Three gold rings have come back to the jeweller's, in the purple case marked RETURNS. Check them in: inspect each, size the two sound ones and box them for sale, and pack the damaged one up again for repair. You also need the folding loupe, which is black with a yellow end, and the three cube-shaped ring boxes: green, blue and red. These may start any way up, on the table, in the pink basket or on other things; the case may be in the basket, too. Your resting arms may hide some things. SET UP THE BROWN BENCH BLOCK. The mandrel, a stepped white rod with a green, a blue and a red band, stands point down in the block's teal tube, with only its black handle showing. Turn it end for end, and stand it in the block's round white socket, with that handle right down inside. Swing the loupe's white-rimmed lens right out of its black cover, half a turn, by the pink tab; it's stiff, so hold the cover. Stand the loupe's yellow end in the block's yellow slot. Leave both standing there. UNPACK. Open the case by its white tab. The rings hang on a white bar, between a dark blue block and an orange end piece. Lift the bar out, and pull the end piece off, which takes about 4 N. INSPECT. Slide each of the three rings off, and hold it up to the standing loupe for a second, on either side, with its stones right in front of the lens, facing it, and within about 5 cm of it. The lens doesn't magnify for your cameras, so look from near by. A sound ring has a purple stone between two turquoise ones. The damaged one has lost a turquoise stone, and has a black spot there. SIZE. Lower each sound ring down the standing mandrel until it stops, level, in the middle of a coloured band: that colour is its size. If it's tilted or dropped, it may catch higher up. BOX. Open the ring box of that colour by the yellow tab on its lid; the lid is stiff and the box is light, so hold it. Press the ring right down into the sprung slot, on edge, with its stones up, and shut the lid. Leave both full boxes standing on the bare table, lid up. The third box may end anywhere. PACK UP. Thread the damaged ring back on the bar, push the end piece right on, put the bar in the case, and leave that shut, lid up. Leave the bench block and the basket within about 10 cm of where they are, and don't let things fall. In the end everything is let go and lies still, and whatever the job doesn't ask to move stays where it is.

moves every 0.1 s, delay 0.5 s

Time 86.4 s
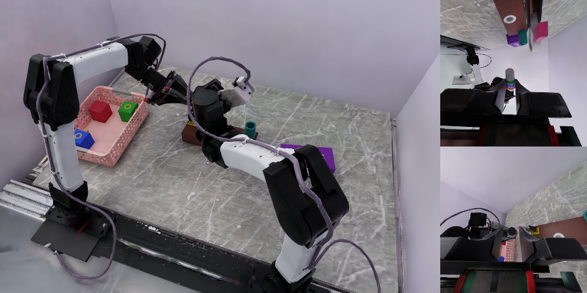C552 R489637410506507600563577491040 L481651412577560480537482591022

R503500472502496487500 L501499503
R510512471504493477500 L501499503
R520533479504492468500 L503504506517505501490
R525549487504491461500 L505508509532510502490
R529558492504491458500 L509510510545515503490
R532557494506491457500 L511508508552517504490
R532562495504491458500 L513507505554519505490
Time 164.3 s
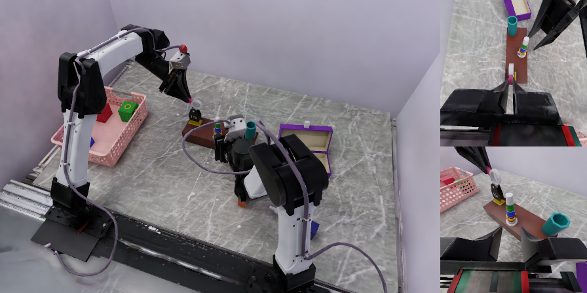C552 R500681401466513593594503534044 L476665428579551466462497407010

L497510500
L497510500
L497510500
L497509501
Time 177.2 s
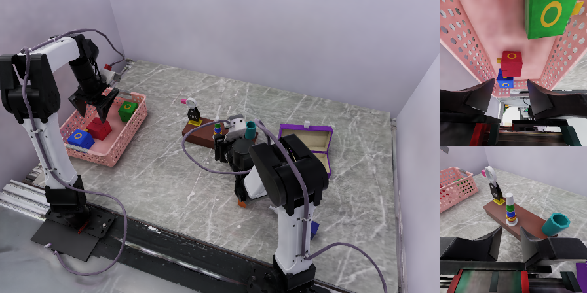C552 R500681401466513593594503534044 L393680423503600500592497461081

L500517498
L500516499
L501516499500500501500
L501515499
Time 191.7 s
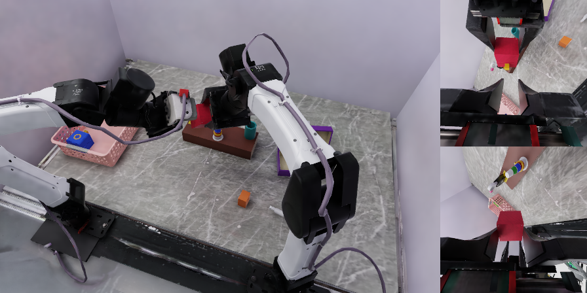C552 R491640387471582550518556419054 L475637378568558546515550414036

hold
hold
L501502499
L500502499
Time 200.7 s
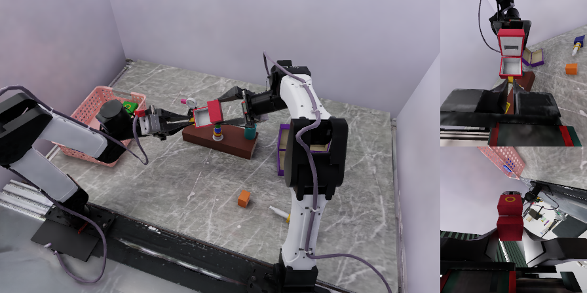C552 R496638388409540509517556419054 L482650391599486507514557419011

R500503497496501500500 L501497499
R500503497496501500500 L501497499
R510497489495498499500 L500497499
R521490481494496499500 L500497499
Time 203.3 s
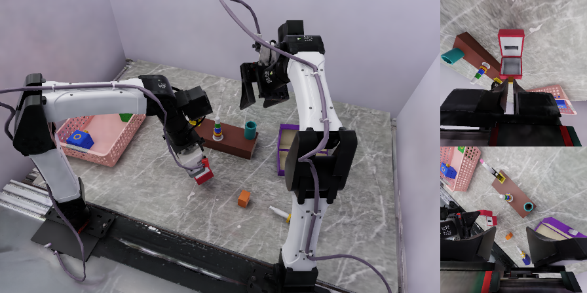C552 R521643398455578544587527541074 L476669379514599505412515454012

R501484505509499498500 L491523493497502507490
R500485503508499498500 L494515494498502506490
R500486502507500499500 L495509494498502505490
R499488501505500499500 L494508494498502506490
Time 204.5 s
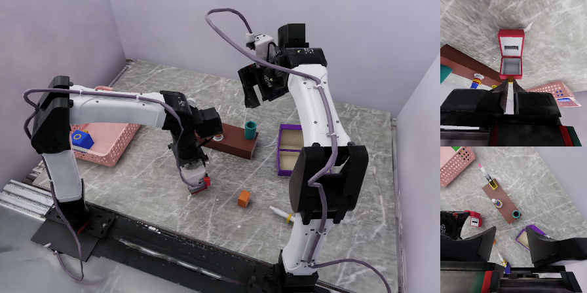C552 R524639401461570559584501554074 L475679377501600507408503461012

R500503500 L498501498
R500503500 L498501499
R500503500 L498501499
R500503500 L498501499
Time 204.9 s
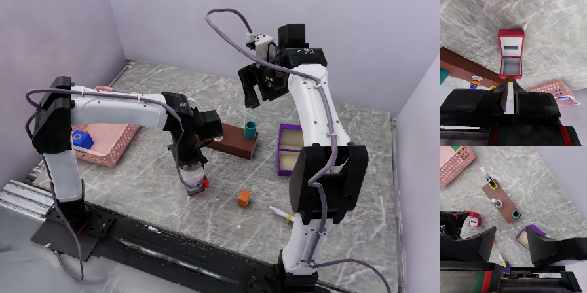C552 R524639401461570559584501554074 L474679377498600507408501462012

R500503500 L498501499
R500503500 L498501499
R500502500 L498501498
R500502500 L499501498
R500502500 L499501498
L499501498
L499501498
L499501498
L499501499
L499501499499499501522
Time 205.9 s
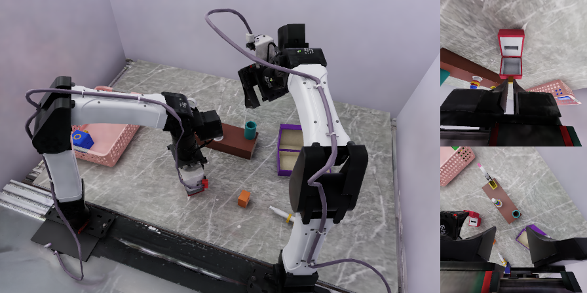C552 R524639401461571559584502554074 L474679377498600506407500462012

R500498501 L499501498499499501522
L499501498500499501520
L504498502
L507497504502499497500
L507497504502500497500
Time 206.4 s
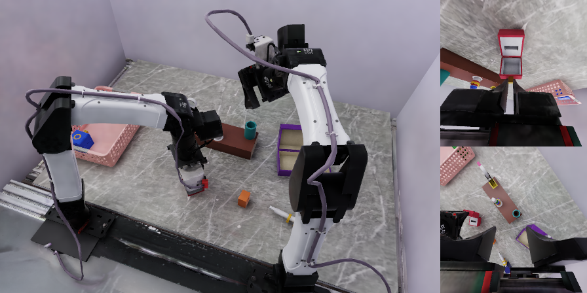C552 R524640401461571558584502554074 L474679377498600506407500462012

L507497504502500497500
R493500513513503505472 L502487502502500499500
R485500527525507509472 L497476500502500501500
R475516523532509514480 L500463500
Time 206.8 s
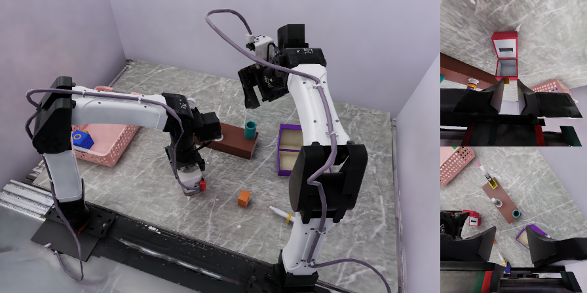C552 R524640401461571558584502554074 L472680375495600504407496462032

R467517517538511517500 L501453499502500499500
R464513514543512518500 L503451499503500498500
R465508516547513520500 L501455499503500499500
R463515514547512520500 L497468498
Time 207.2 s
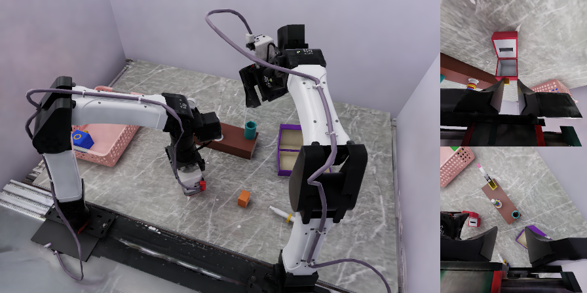C552 R524642402461570560585502553058 L472680375495600504407497462032

R461526507546511521500 L495481499
R462541501538510518500 L493492500
R464559495529508515500 L495494501
R474547492523507513500 L497495502
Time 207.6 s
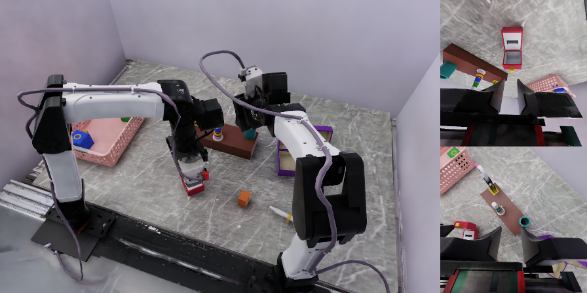C552 R515660402459554573588502548047 L475668375498600505407500462032

R486522493519507511500 L499494502
R496487500518506510500 L500495502
R502480501511505507500 L501495501
R504482500508504505500 L501497501
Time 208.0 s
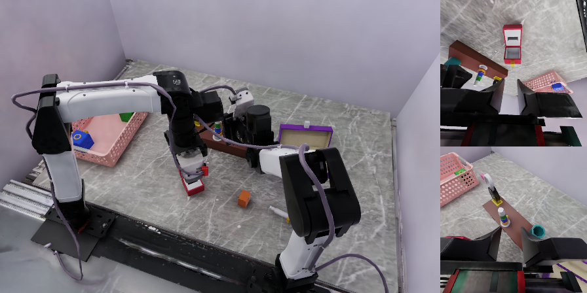C552 R505672404458531586590500544047 L475663375498600505408500462032

R504487498505503504500 L500498500
R503492497504502503500
R503494497502502502500
R502494499
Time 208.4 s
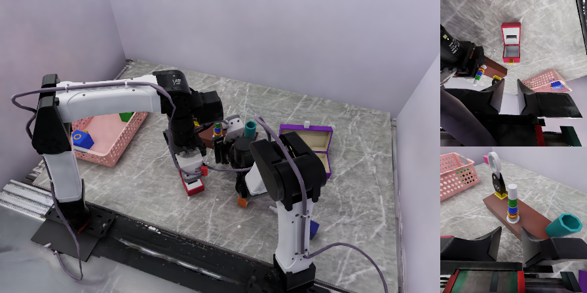C552 R499685402459517590591500541047 L474662375497600506408499462032

R501495499
R500496499
R499496499
R499496500
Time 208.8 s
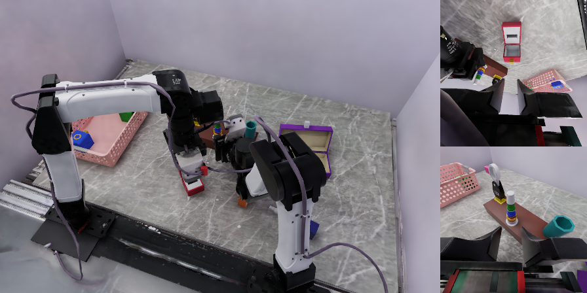C552 R499682402461513591592501539047 L474662375497600507407500462032

R499496501
R500496501
R500497501
R500498500
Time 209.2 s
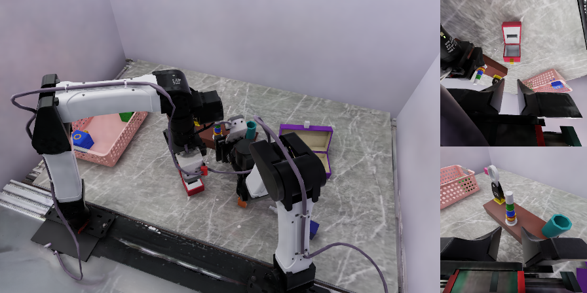C552 R500682402462512592592501538047 L474662375497600507407500462032

hold
hold
hold
hold
R497503507
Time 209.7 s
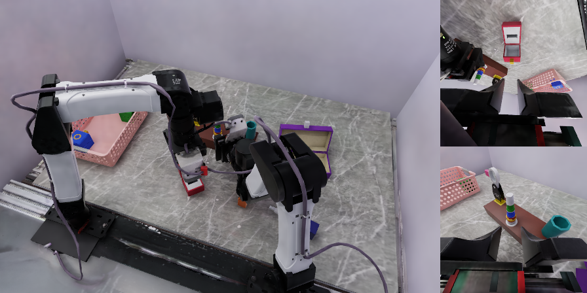C552 R500681402462511592592501538047 L474662375497600507407500462032

R495503513
R493504517500501499500
R494505515
R495513512497501499500
R497518510496501498500
R496518511496501498500
R496516512497501498500
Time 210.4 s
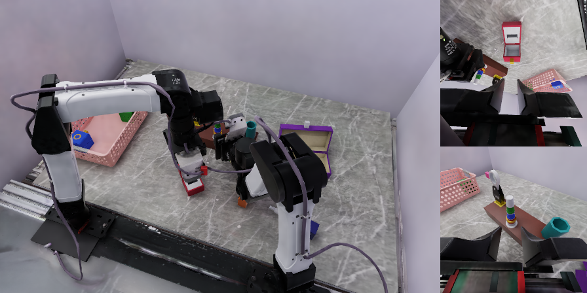C552 R499679403462509592592501538047 L474662375497600507407500462032

R496516511497500498500
R495516512497500498500
R496516509497500498500
R498516507496500498500
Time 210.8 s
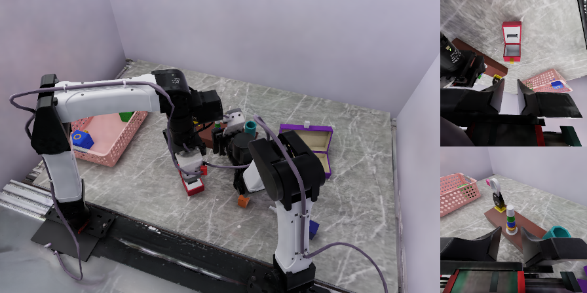C552 R498678406462507592593501538047 L474662375497600507407500462032

R499516504496500498500
R499516503497500498500
R499514503
R499513503
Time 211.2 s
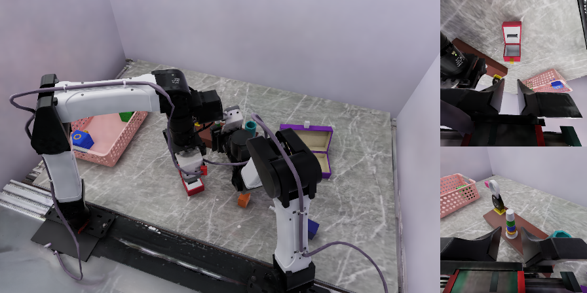C552 R497678409462507592593501538047 L474662375497600507407500462032

R499512503
R499506502
R499502501
hold
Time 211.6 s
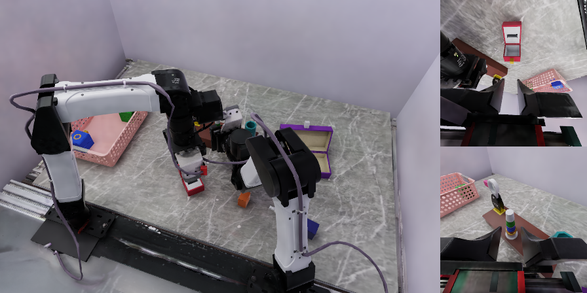C552 R497678410462508592593501538047 L474662375497600507407500462032

hold
hold
hold
R500499501500500500460
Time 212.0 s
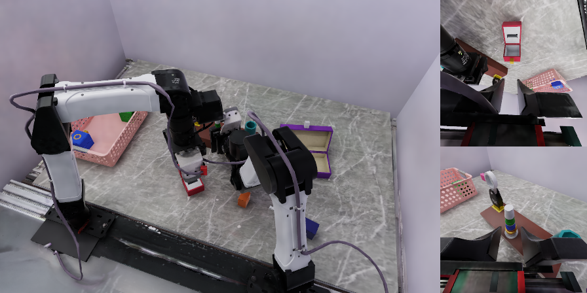C552 R496682410462511592593501538047 L474662375497600507407500462032

R500499501500500500460
R500499501500500500466
R500501499499500501474
R500501499499500501474
R499501499499500501474
hold
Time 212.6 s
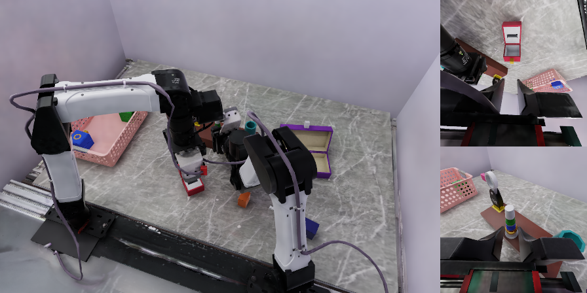C552 R496682410463511592593501538031 L474662375497600507407500462032

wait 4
R500500501
R499500502499500500490
R499498503
R499495504
R499491503498500499490
R499488503
R499481502
R500474502
R500466502
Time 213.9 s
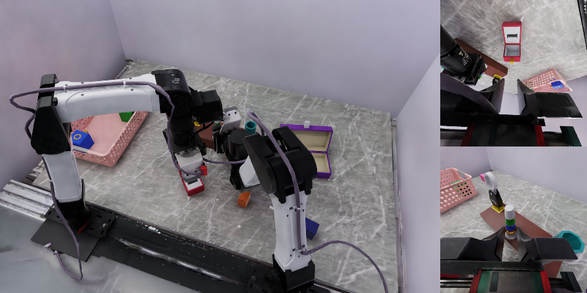C552 R496682411463511592593501537028 L474662375497600507407500462032

R500459502
R500453502504500501490
R500452502505500501490
R500452501505500501490
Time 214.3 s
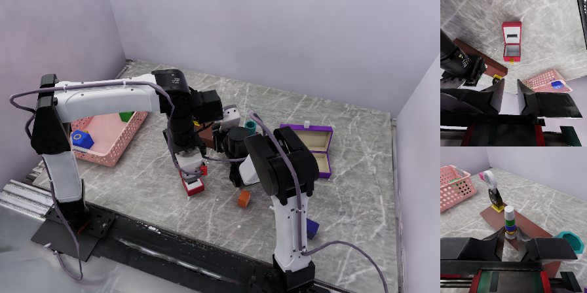C552 R496682411463515592593501537028 L474662375497600507407500462032

R501453500505500501490
R501463499504500501490
R501473499503500501490
R501482499
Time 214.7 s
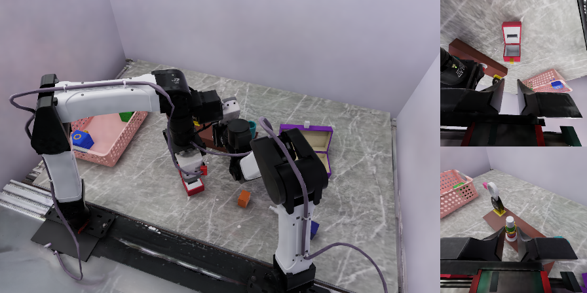C552 R496674411463515592593501537028 L474662375497600507407500462032

R501487499
R501485500503500500490
R501483500504500501490
R500483501504500501490
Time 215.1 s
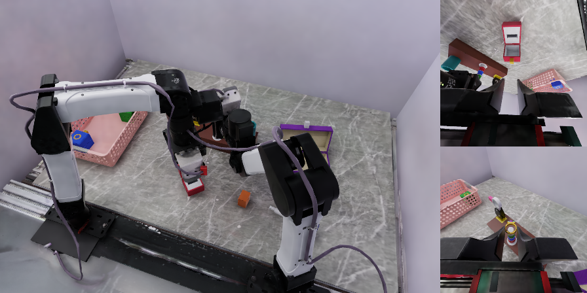C552 R496666412463513592593501537028 L474662375497600507407500462032

R500485501504500501490
R500490501503500500490
R500497501
hold
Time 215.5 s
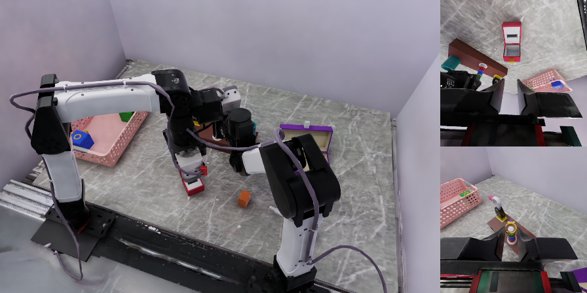C552 R496665411463515592593501537028 L474662375497600507407500462032

hold
hold
R494487491501495506490 L486493501499500501500
R489472482501490512490 L471485503498499503500
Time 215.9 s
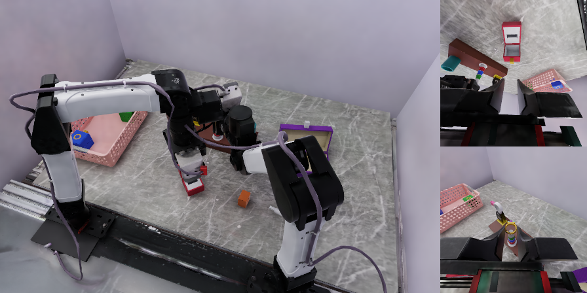C552 R496661411463511592593501537028 L474662375497600507407500462032

R483457459504481523490 L456475500493489501500
R480450438505474531490 L448464499488478498500
R481463425503471533490 L457468494483467495500
R485473425501472532490 L471475489480460493500
R487483435500476527490 L488483484479457492500
R489488442499479523490 L497488482478456492500
R492493462499486516490 L500488482477455491500
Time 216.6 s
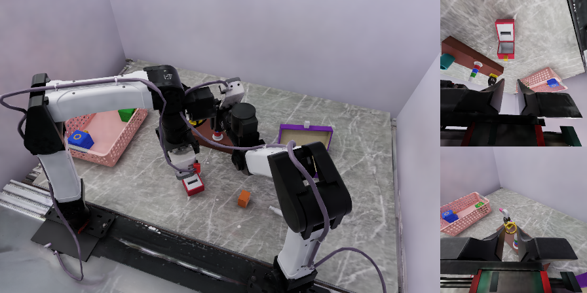C552 R493653409457505590590506543028 L469660375496600505408498461032

R495497477499491510490 L501486483477455491500
R497502489498494505490 L503485485477456491500
R499508493497496502490 L504484486476456491500
R500512495496497501490 L507485488474457493500
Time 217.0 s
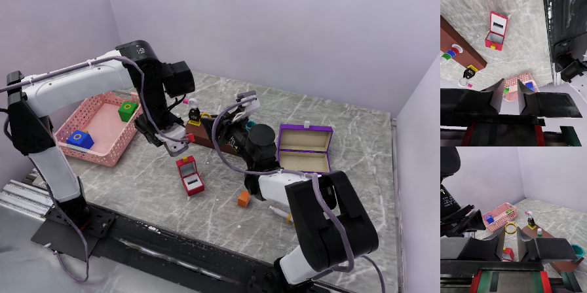C552 R489641385437483576570530565028 L457652373503599487430493429032

R500513496496498500490 L509486491472458494500
R501512497496499500490 L516486497471459495500
R501510499497500500490 L520486501469460495500
R501507501 L526485508468462495500
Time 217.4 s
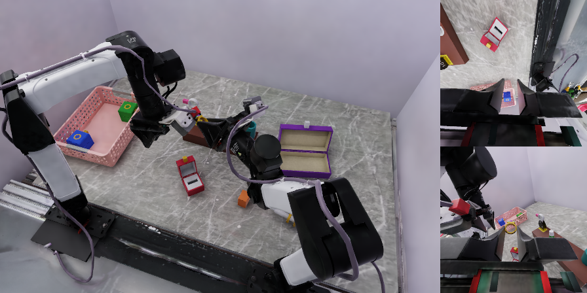C552 R488636379434474570561536571028 L456650369517594472464479409032

R501505502 L531485514466462495500
R501503502 L537485522465464496500
R501504502 L541482528465464495500
R500504502 L545479533465464493500
